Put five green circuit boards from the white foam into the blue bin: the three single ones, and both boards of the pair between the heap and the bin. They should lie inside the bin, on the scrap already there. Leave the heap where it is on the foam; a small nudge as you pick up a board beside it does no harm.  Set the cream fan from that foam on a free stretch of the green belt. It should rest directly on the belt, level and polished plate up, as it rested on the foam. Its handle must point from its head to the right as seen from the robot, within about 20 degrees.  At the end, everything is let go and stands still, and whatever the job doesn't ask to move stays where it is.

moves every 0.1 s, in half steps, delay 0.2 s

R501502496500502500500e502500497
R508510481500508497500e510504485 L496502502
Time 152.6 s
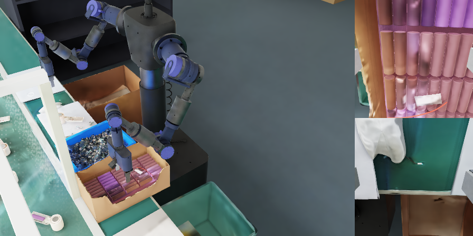C539 R295801708498600498443501582090e338787748 L436802512500600497439502579089e485788542

R513516465500516497500e517506473 L496500502
R517522448500524497500e525506461
R522528437500530497500e533506450
R526530425501534498500e538506439
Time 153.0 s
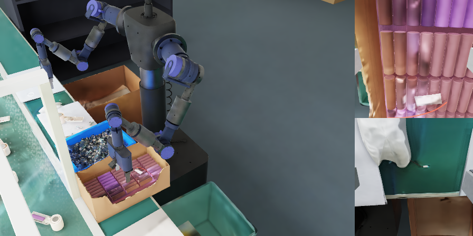C539 R295803703499600498452502588090e340788744 L436802512500600497439502579089e485788542

R533530416502536497500e542502434
R538528409501538498500e545500429
R543524405502538501500e551496428
R547520403503536502500e553492429
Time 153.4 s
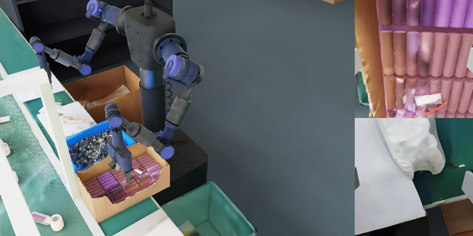C539 R300810687500600499479501598090e348788731 L436802512500600497439502579089e485788542

R548516404503536502500e553488429
R550510408502534504500e554486435
R551504414501530508500e553486442
R548500421500526507500e551484448
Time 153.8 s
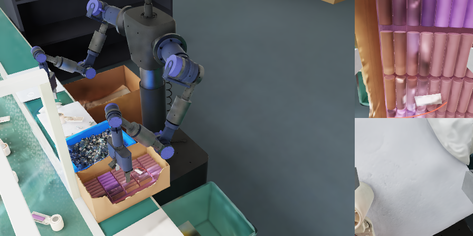C539 R308814667497600502509499600090e358787716 L436802512500600497439502579089e485788542

R543498432500522507500e544484455
R537496445500518507500e536486467
R530496458499512504500e527490475
R520496475499506502500e518494486
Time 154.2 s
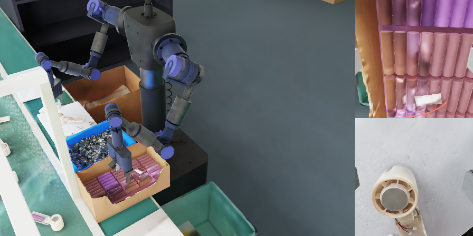C539 R316814652491600503529499596090e367783706 L436802512500600497439502579089e485788542

R511498491e509498494
R507500497
R506500499
R506500499
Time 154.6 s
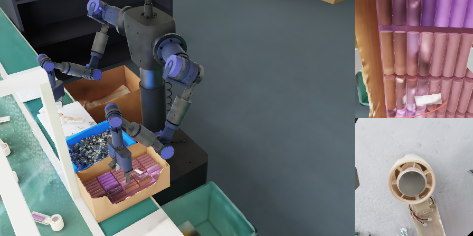C539 R319813648490599504533500594090e370782703 L436802512500600497439502579089e485788542

R507502497
R504502498
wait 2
R510506500
R517512500500502500500
R516512499
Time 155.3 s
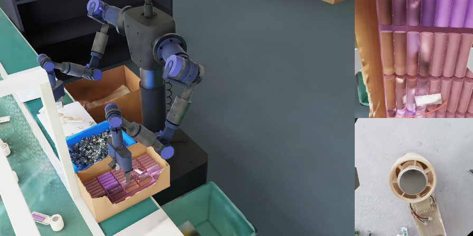C539 R320813648490599503533500594090e371782703 L436802512500600497439502579089e485788542

R507514500e488510516
R502518501e481512521
R499518502
R500516500
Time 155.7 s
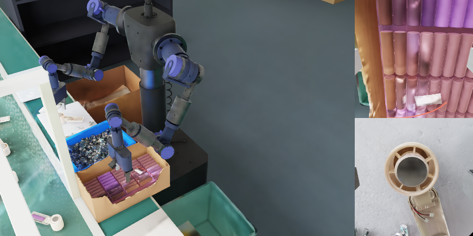C539 R322816647490599503534500594090e372784705 L436802512500600497439502579089e485788542

R500514500
R500512500e485506514
R500512500e482506514
R499510502
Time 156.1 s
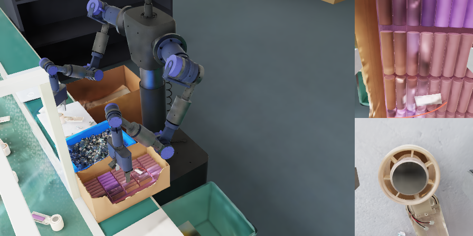C539 R322819647490599503534500594090e371785707 L436802512500600497439502579089e485788542

R500508500
R500508500
R500508500
R500508500e486504510
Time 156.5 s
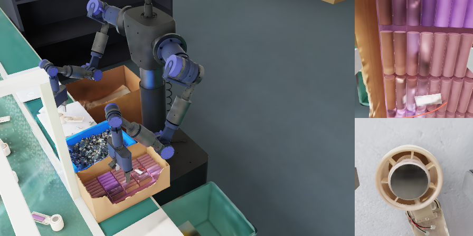C539 R322821647490599503534500594090e369786709 L436802512500600497439502579089e485788542

R500508500e485504511
R499506502
R500504500
R500506500
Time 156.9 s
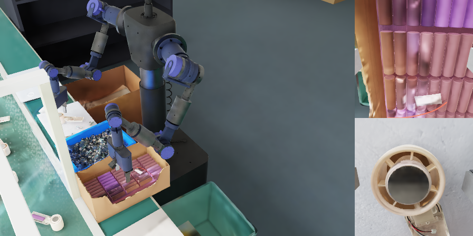C539 R322823647490599503534500594090e368786711 L436802512500600497439502579089e485788542

R500506500
R500504500
R500504500e487502508
R500504500e486502510
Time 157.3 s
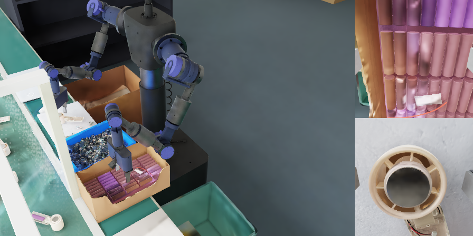C539 R322824647490599503534500594090e367787711 L436802512500600497439502579089e485788542

R497504500
R499506502
R500506500
R500504500
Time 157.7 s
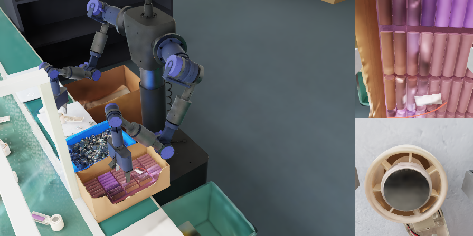C539 R322825647490599503534500594090e366787712 L436802512500600497439502579089e485788542

hold
hold
hold
hold
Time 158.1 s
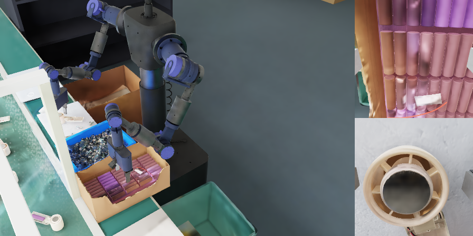C539 R322825647490599503534500594090e366787712 L436802512500600497439502579089e485788542

hold
R500500500500502500492
R500500500500502500492
R500500500500500500484
R500500500500500500484
R500500500500500500484
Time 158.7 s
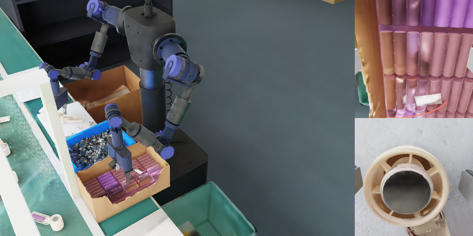C539 R322825647490599503535500594079e366787712 L436802512500600497439502579089e485788542

R500500500500500500484
R500500500500500500484
R500500500500500500484
R500500500500500500484
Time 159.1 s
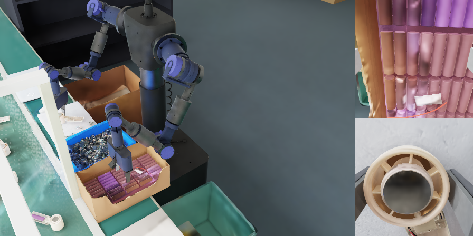C539 R322825647490599503535500594055e366787712 L436802512500600497439502579089e485788542

R500500500500500500492
R500500500500500500492
R498496499500500500492
R498492499
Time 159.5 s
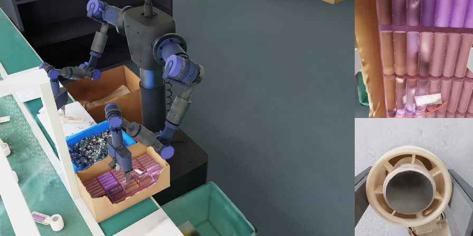C539 R322825647490599503535500594053e366787712 L436802512500600497439502579089e485788542

R497486498
R492482497
R486478495500484500490
R483474493500468500490
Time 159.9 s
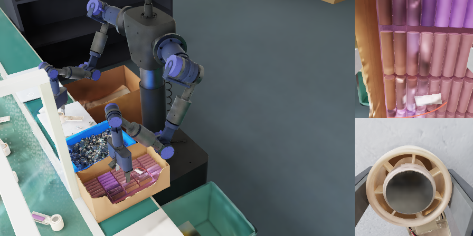C539 R322824647490599504535500594053e365786712 L436802512500600497439502579089e485788542

R480474491500464500490
R477476491499462502490
R477478491499464502490
R477478491502464501490
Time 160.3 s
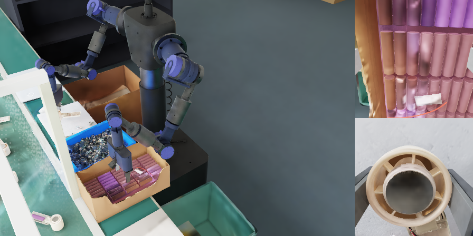C539 R318818646490599501512500599053e359785711 L436802512500600497439502579089e485788542

R475478490502464501490
R474478489500464500490
R475480490500464500490
R474480491500464500490
